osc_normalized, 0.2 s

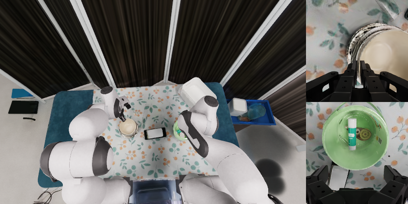R 341 -198 202, -7 20 -98, -93 -36 0, 85. L 435 210 93, -20 -12 -97, -81 -54 23, 6. Camera 70 15 1187, 41 -2 -91, -4 -100 0

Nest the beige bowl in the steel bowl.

[0.000, 0.000, 0.000, 0.000, 0.000, 0.000, -1.00, 0.003, 0.000, -0.003, 0.001, -0.004, 0.001, 0.43]
